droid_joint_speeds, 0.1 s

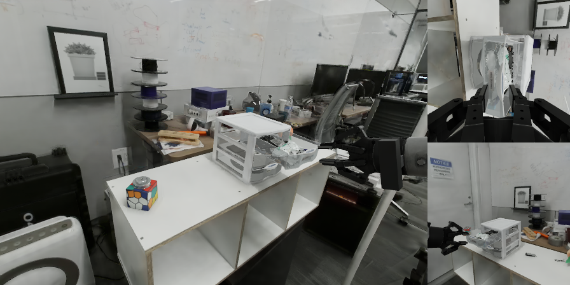R joints -226 -66 158 -243 -50 -110, 467 -65 163, 93 -3 -37, 37 -1 93, 30. Camera 288 477 375, 70 -60 -39, -63 -77 7

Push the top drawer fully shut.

[-0.06, 0.70, -0.08, -0.92, 0.12, 0.16, 0.65]
